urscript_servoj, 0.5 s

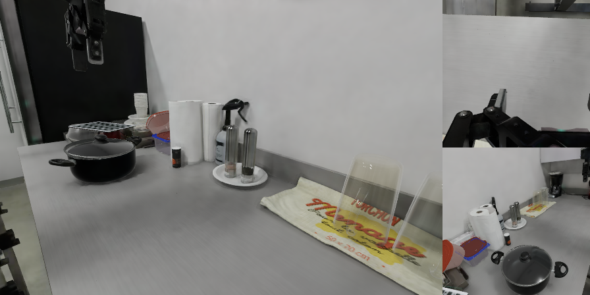R joints -7 -24 -8 -135 -13 109 -10, 387 -148 405, -8 -13 -99, -2 99 -13, 88. Camera 268 -613 400, 67 67 -31, 72 -70 4
servoj([-0.1265, -0.4249, -0.1316, -2.3585, -0.2254, 1.8995, -0.1746])
rq_move(0)

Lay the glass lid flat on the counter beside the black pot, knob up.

servoj([0.0141, -0.3596, 0.0685, -2.3246, -0.0722, 1.9234, 0.1185])
